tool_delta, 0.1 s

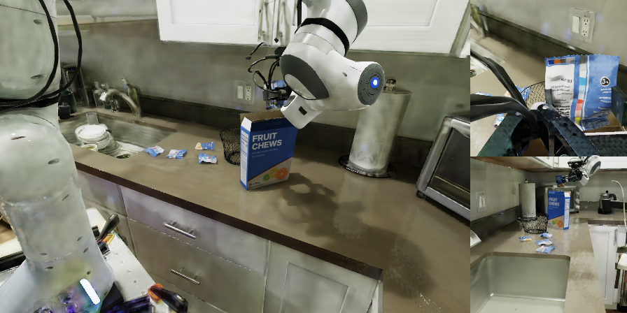R 120 181 747, -32 27 91, 94 0 34, 56. Camera 498, 1 46 89, 100 -1 0

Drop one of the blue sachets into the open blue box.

R473496522499500501459
